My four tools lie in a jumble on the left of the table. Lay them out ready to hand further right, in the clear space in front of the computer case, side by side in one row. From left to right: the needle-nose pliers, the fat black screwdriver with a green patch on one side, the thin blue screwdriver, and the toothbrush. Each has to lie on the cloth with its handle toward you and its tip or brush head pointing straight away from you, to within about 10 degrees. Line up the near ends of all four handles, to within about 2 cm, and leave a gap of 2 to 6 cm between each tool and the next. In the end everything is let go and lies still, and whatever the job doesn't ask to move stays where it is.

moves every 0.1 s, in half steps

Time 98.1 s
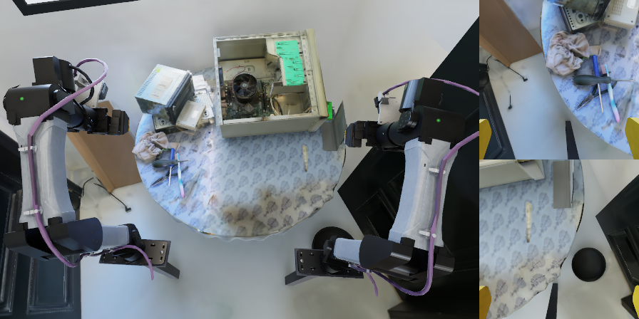C560 R593644348504587550600500493093 L415643357502588547600500496093

L505516502495512504460
L508530505493522509460
L514548510488534513471
L518556515486544516491
L519556518489550517495
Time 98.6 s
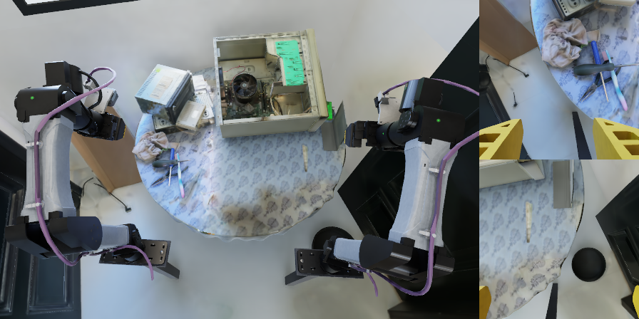C560 R593644348504587550600500493093 L417650357504592540598503481046

L518556521489552517500
L520556520490554514500
L521556522492554513500
L524558519491556512500
L526556518491556510500
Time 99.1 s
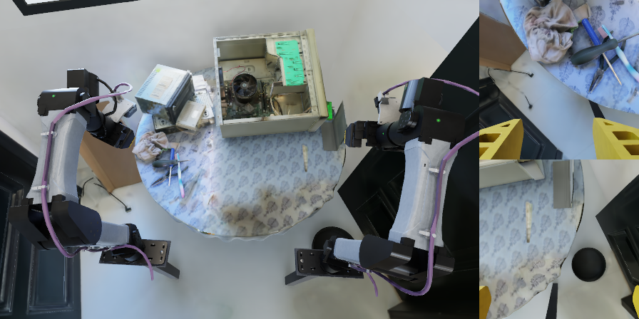C560 R593644348504587550600500493093 L420662359507595529588509452046

L526556518492558507500
L528558518491558505500
L529558515492558503500
L531558516492560501500
L531558516492560501500
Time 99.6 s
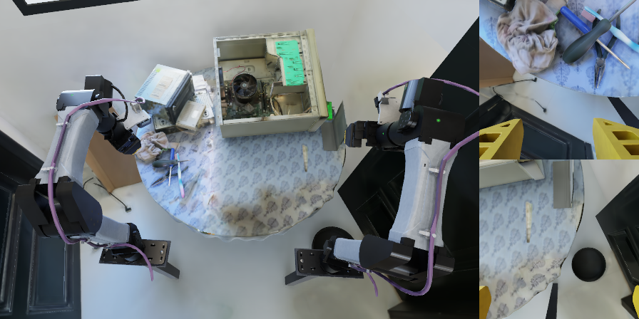C560 R593644348504587550600500493093 L422673361509598520567508427046

L533560514491560499500
L534562511492560496500
L533562509492560496500
L533560509492560495500
L535560509491560493500
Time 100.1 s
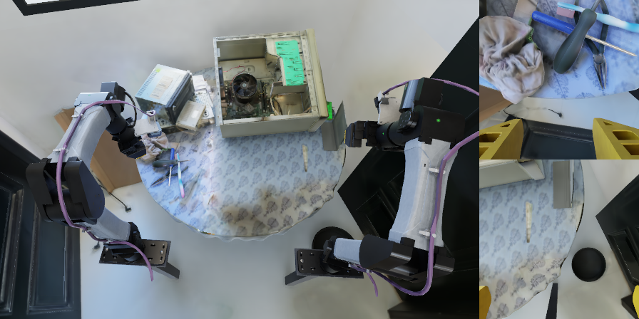C560 R593644348504587550600500493093 L425685363513599510539504408046

L534560507492558490500
L533558503492554490500
L530544500492544490500
L529536498494540489500
L526532495494534489500
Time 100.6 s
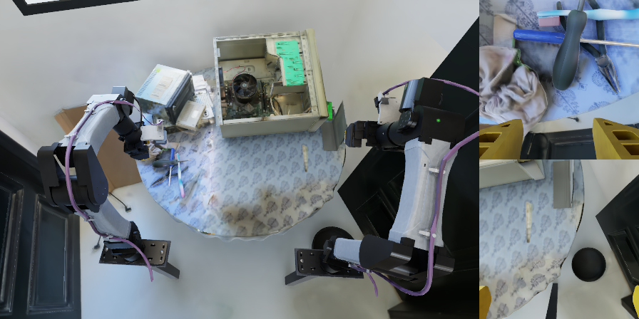C560 R593644348504587550600500493093 L428693366516599504514502401046

L525530493494530489500
L524530491492526490500
L524526489490522491500
L523524487490522491500
L523522487490520491500
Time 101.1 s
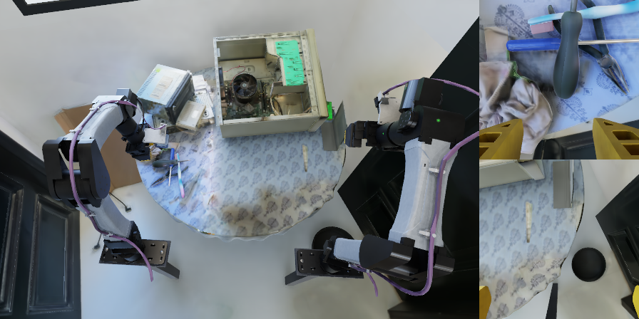C560 R593644348504587550600500493093 L429697367517599501502501400046

L523522487492520490500
L521518488492516490500
L519514487492512490500
L518512485490508491500
L517510483490506491500
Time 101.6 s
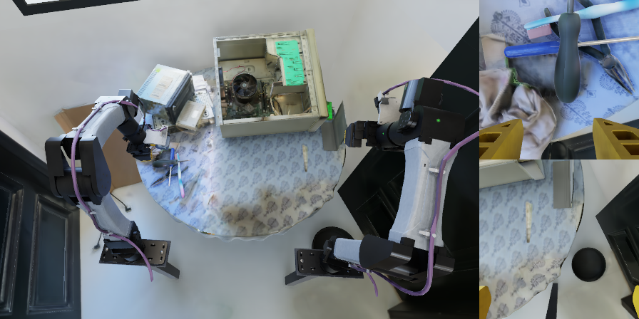C560 R593644348504587550600500493093 L429699367518598500496501400046

L517508483491506493500
L517508483491506493500
L515508484491504493500
L509506484492502495500
L505504485492500496500
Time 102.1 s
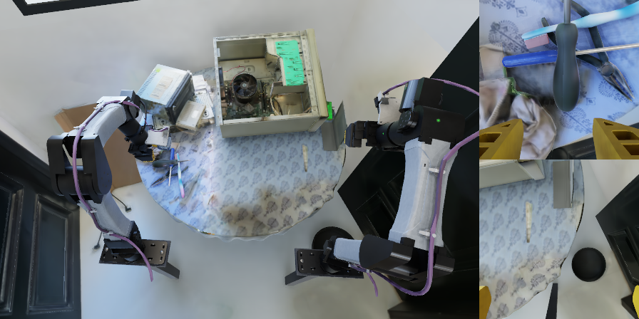C560 R593644348504587550600500493093 L431700367521598499493500400046

L502502487493500498500
L500500487
L498500490
L500500494
hold
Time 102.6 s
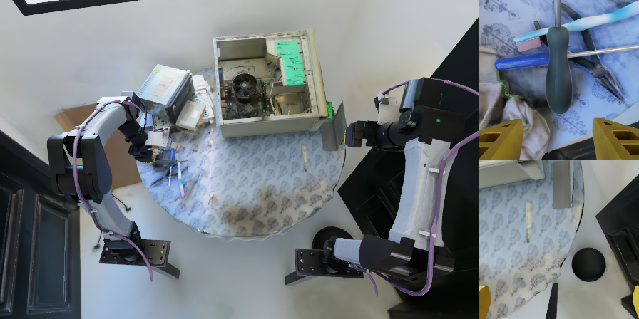C560 R593644348504587550600500493093 L432700365522598496493497400046

hold
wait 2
L503520501503500501500
L509542501503500503500
L512560504
L514560521510500505500
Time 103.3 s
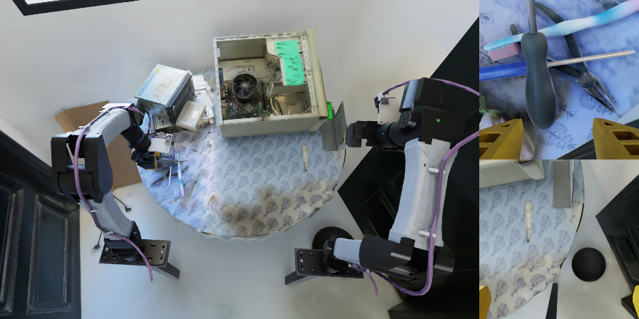C560 R593644348504587550600500493093 L433706361522597491491492401046

L507552531512496504500
L502534535515496505500
L500528536515494505500
L501526532514494503500
L499528528512494504500
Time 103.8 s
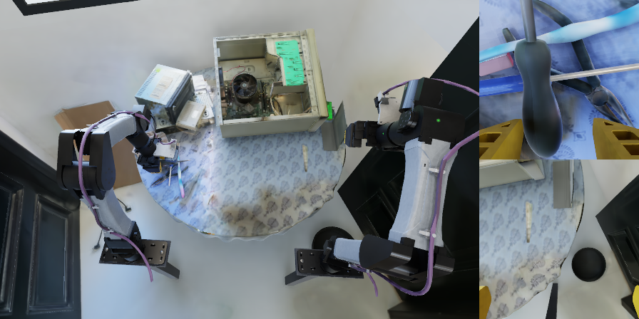C560 R593644348504587550600500493093 L435713362522597492491494401046

L499526526510496505500
L499524522508496505500
L500524519508496504500
L500522517508496504500
L499520520508496504500
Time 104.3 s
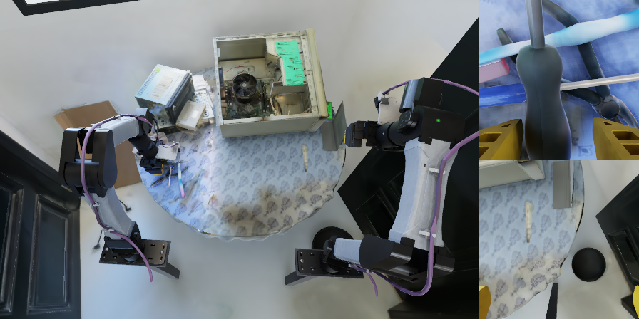C560 R593644348504587550600500493093 L436717362522597493491494401046

L497514522508496505500
L497508522510496505500
L495504521510496505500
L495502521510494505500
L495502521510494505500
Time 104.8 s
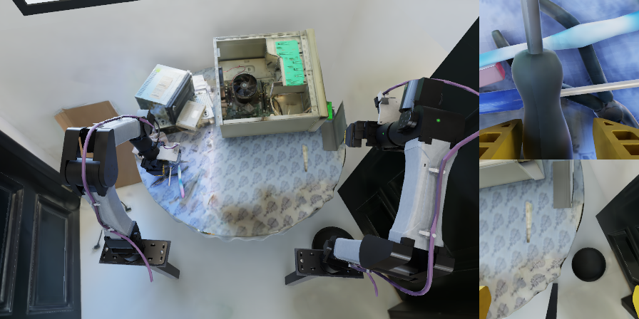C560 R593644348504587550600500493093 L436719362522597493491495401046

L495500521510496505500
L494500519508496504500
L495498515506498504500
L495498510
L498498507
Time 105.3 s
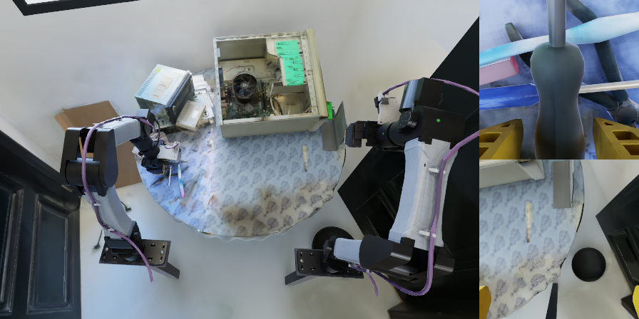C560 R593644348504587550600500493093 L436719364520598496493497400046

L499496504
L501496504
L501496502
L501496502
L501496502
L501496502
L501496502
L501496502
L501496502
L501496502
L501496502502500499460
L501498502502500499460
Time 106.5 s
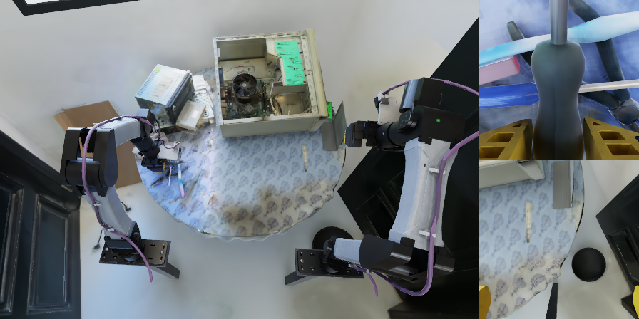C560 R593644348504587550600500493093 L436719365519598496493498400032

L501498502502500499468
L501498502502500499468
L501498502502500499468
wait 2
L501488502
L500478500
L500458500
L500438500
L501430496
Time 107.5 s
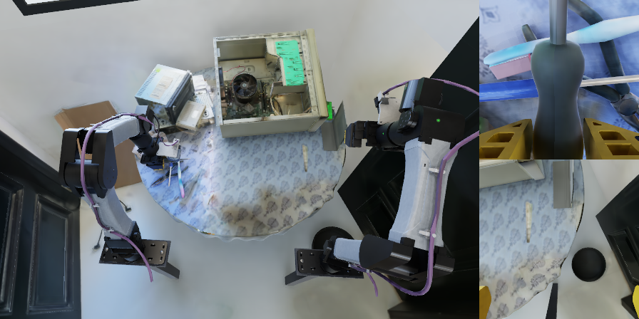C560 R593644348504587550600500493093 L436715367519598499493500400032

L500434489
L500458481493500498490
L499478479491500499490
L499488479491500499490
L500490483493500498490
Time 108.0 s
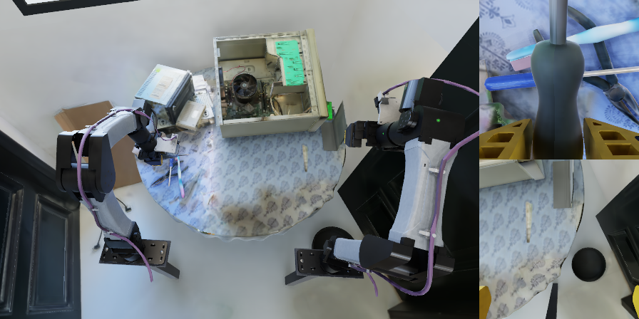C560 R593644348504587550600500493093 L436709366519598499493500400032

L500490487
L498490490
L500490494
L501492496
L501494497
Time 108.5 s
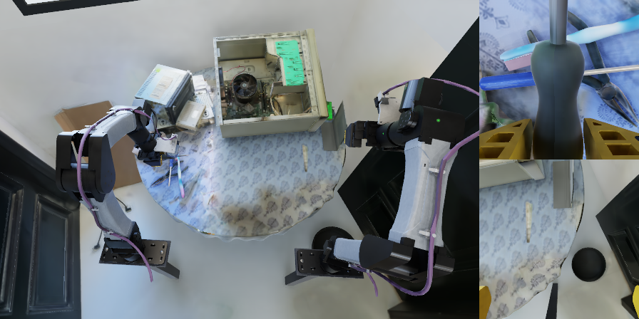C560 R593644348504587550600500493093 L436708365519598497493498400032

L502496499
hold
hold
hold
L519500495498492501490
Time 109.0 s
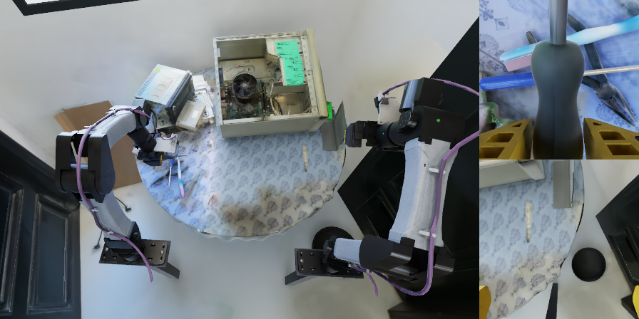C560 R593644348504587550600500493093 L436708365520598496493498400032

L536498489494482502490
L561498480491468503490
L576500470487456505490
L554504474488462507490
L549510472486454507490
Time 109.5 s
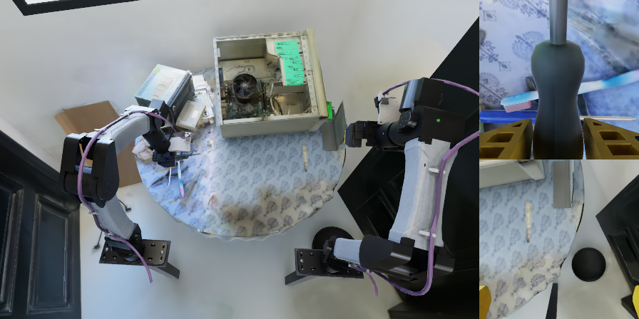C560 R593644348504587550600500493093 L449705362520598496506494400032

L552514468484448510490
L541514472486456509490
L550514469485454512490
L553512470485448512490
L538512476488454513490
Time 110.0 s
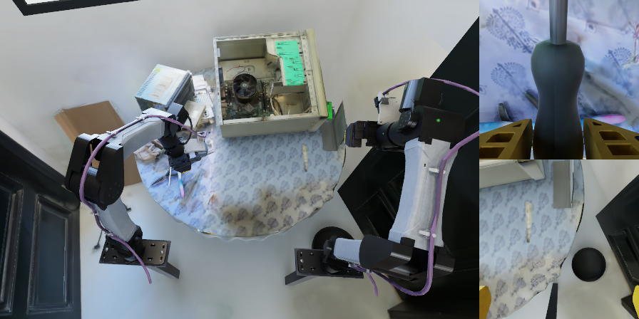C560 R593644348504587550600500493093 L462705357520598492529486405032

L549512476488452513490
L552510479488448515490
L541510489492456513490
L552514485490454514490
L554520485487448517490
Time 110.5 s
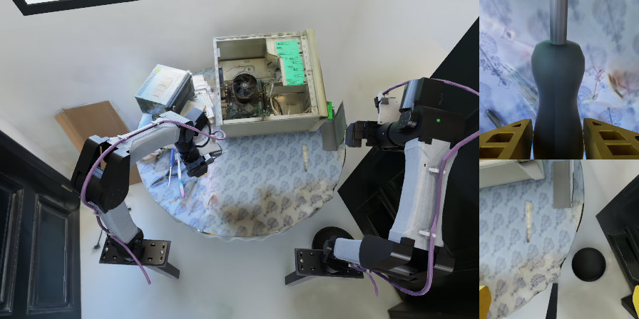C560 R593644348504587550600500493093 L474703352519598490550482415032

L541524489489454517490
L550526484487454517490
L553526483488448519490
L543526491490456519490
L552526485490454519490
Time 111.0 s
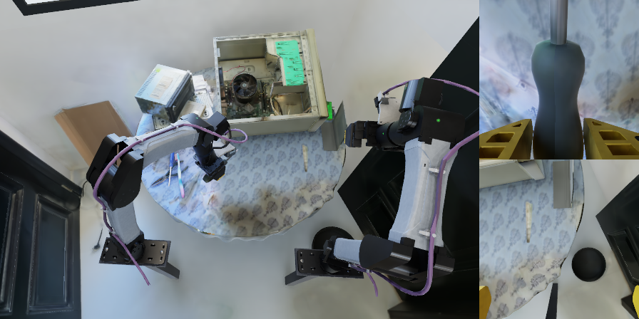C560 R593644348504587550600500493093 L487703348517598488569479430032

L553528483489448521490
L543528489492456518490
L550530484492454520490
L553528481490450520490
L543530491492456520490
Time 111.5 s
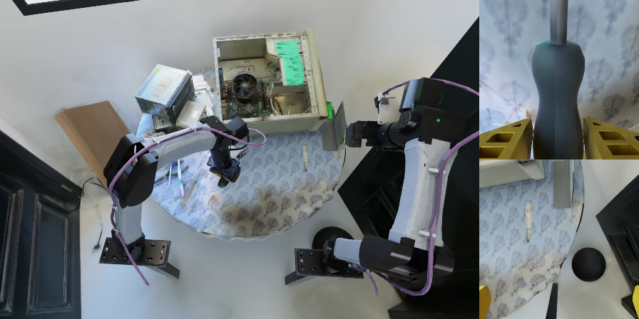C560 R593644348504587550600500493093 L500702344516598485584479450032

L552534485492454520490
L553536483491450522490
L543536489493458522490
L550544484493456522490
L548550480492452524490
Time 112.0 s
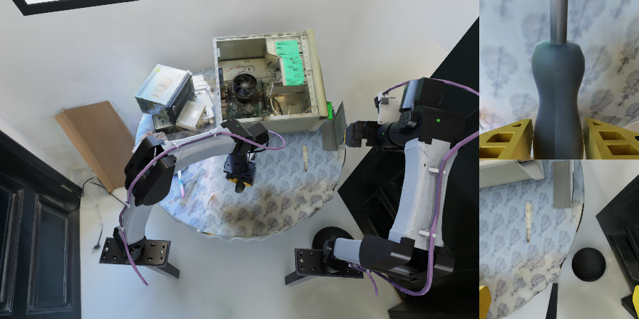C560 R593644348504587550600500493093 L512703340514598484594482472032

L542550487493458522490
L536560487495462521490
L524566489497468520490
L521568494498470518490
L516564496500478517490
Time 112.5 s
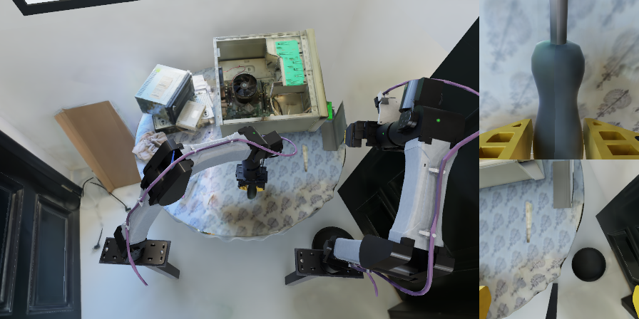C560 R593644348504587550600500493093 L519708337511598482599487490032

L510562503500484513490
L507558508502488510490
L504558511503492509490
L506562511505494507490
L506562511505494507490
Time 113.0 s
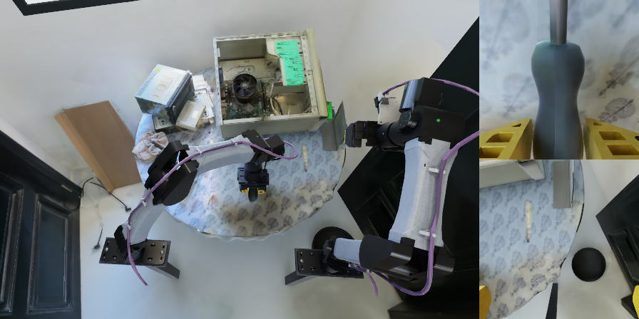C560 R593644348504587550600500493093 L520711336510598481599489495032

L506564511505496507490
L501570508503496508490
L498568507503496509490
L498564505503496509490
L495560504503498509490
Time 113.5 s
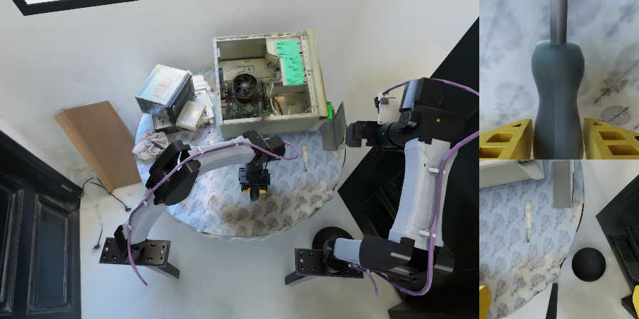C560 R593644348504587550600500493093 L521712337511598482599488496032

L495558504503498509490
L492558503502498510490
L492558503502498510490
L492550503502498510490
L494532502503498508490
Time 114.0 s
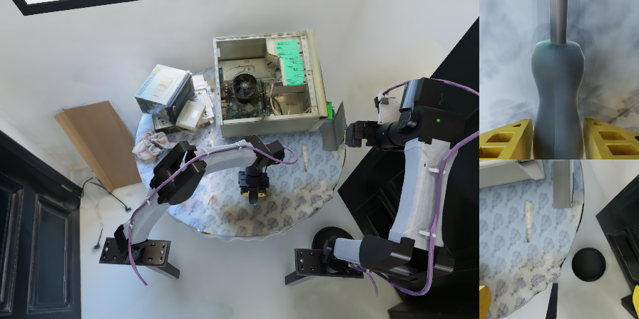C560 R593644348504587550600500493093 L521719336507598480600492496032

L499508504
L502498506
L499496504
L499496503
L498496501
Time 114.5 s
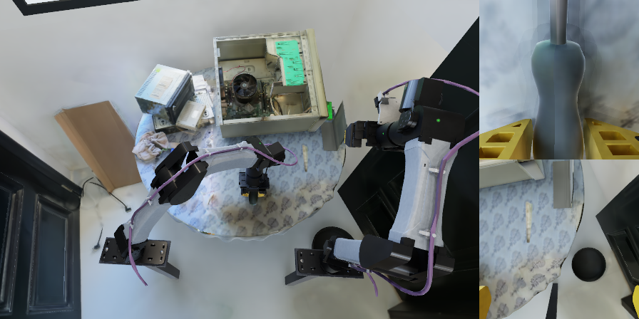C560 R593644348504587550600500493093 L521720337507598482600493497032

L500496500
L500496500
L500496500
L500496500
L500496500
L500496500
L500496500500500500514
L500496500500500500514
L500496500500500500513
L500496500
L500496500
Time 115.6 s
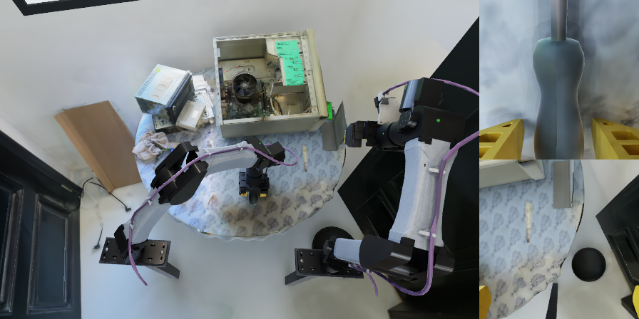C560 R593644348504587550600500493093 L521720337507598482600493497045

L500496500
L500496500
L500496500
L499480503
L498464505
L497438510
L491418512
L457410511505498502500
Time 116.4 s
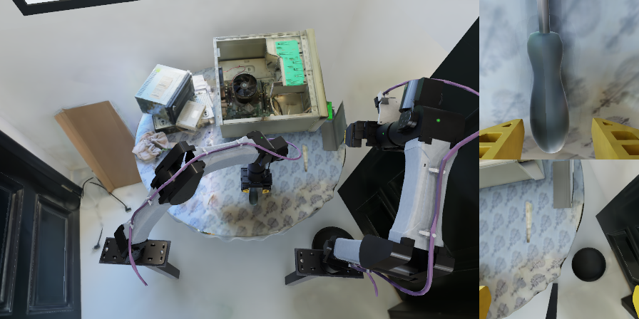C560 R593644348504587550600500493093 L522712338508598483600492497045

L422412509510496505500
L393434505513492508483
L385458505518490508483
L391482505518490508490
L402500510521492505500
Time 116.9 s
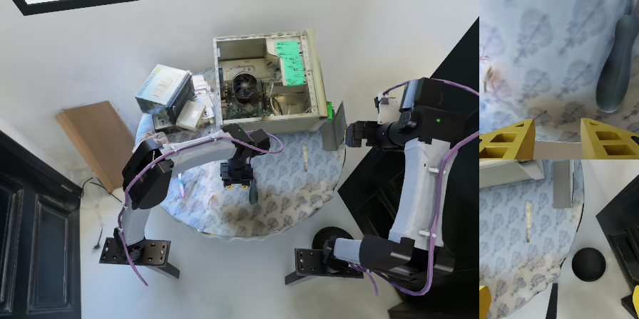C560 R593644348504587550600500493093 L503702337502599489600498502028

L412506517526490501500
L418504519527490499500
L421502522528490496500
L421504522530490495500
L419506523530490495500
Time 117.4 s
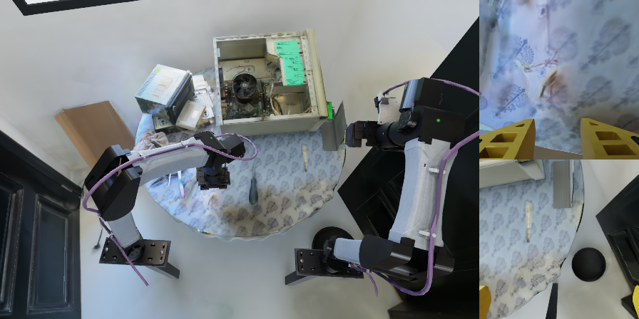C560 R593644348504587550600500493093 L484703337499600500600501508028

L418506521529490498500
L419506523529490498500
L434506522526492497500
L437506521525494497500
L447506519523498498500
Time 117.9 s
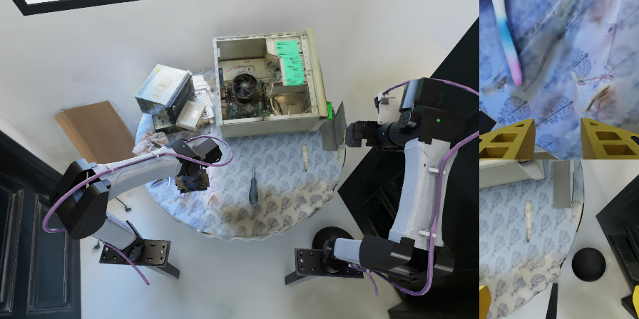C560 R593644348504587550600500493093 L468703337498599512599500516028

L451506518521498499500
L468504516518502498500
L472504517516502498500
L475506518515502499500
L474506516515500499500
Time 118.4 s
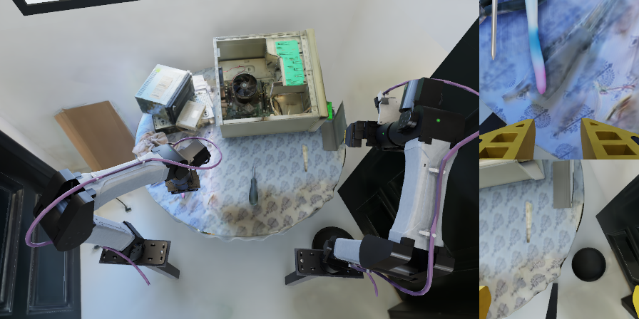C560 R593644348504587550600500493093 L462703337497599517598499518028

L475506513515502499500
L479504512513502500500
L481504513513502500500
L481506513513502500500
L479508512513502500500
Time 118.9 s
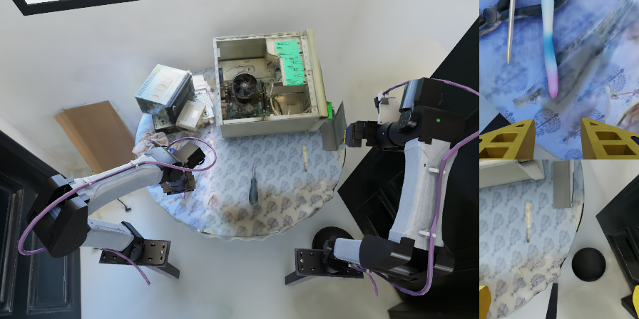C560 R593644348504587550600500493093 L458704337497598519598499519028

L483506512511502500500
L490504514510502498500
L494504513510502498500
L496504512510502498500
L496504512508502499500
